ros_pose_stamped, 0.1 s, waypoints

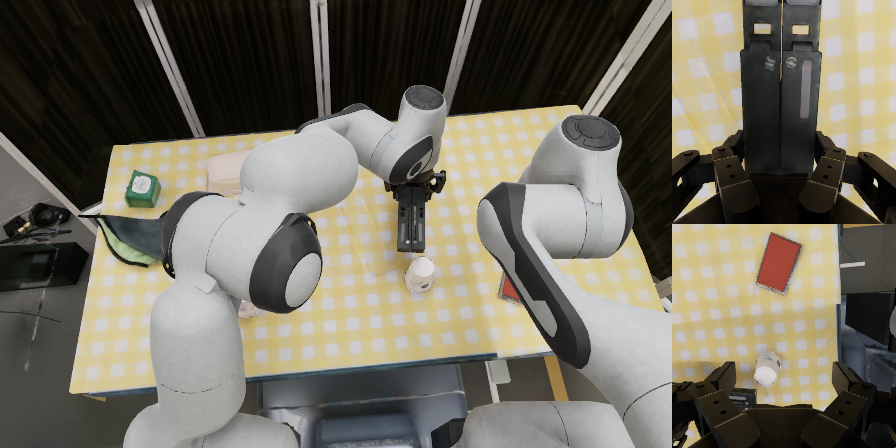R 336 -260 313, 2 1 -100, -100 3 -2, 85. L 544 -118 147, -1 -4 -100, -10 -99 5, 58. Camera -45 49 1121, 47 1 -88, -2 -100 -2
right_pose: {position: {x: 0.3359, y: -0.2603, z: 0.3132}, orientation: {x: -0.697, y: 0.717, z: -0.004, w: 0.008}}
right_gripper: {position: 0.0849}
left_pose: {position: {x: 0.5438, y: -0.1183, z: 0.1467}, orientation: {x: 0.998, y: -0.052, z: -0.004, w: 0.023}}
left_gripper: {position: 0.0585}

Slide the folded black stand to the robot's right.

left_pose: {position: {x: 0.5932, y: -0.1754, z: 0.1089}, orientation: {x: 0.999, y: -0.044, z: 0.000, w: -0.002}}
left_gripper: {position: 0.0304}
